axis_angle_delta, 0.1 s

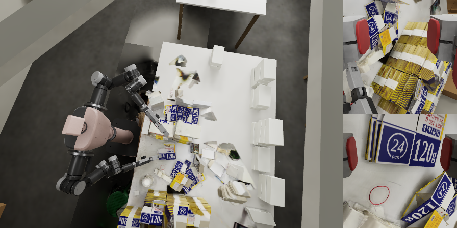R 502 -141 94, 55 28 -79, 70 35 62, 100. L 563 71 435, 62 -51 -60, 46 -39 80, 69. Camera 621 -17 1522, -3 22 -97, 98 17 1

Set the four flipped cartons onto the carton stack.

done
